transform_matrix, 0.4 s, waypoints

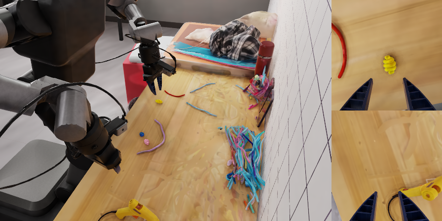R 280 -307 162, 10 32 -94, 95 -31 0, 29. L 217 272 68, 17 -4 -98, -21 -98 1, 42. Camera 614 -822 831, -24 76 -61, 95 30 -1
right matrix: 0.291 0.951 0.100 0.280 0.897 -0.308 0.318 -0.307 0.333 -0.002 -0.943 0.162; gripper: 0.029
left matrix: 0.962 -0.213 0.168 0.217 -0.209 -0.977 -0.044 0.272 0.174 0.007 -0.985 0.068; gripper: 0.042

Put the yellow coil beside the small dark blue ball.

right matrix: 0.291 0.952 0.099 0.280 0.897 -0.307 0.318 -0.307 0.333 -0.003 -0.943 0.162; gripper: 0.028
left matrix: 0.984 -0.062 0.170 0.226 -0.061 -0.998 -0.008 0.266 0.170 -0.002 -0.985 0.013; gripper: 0.043
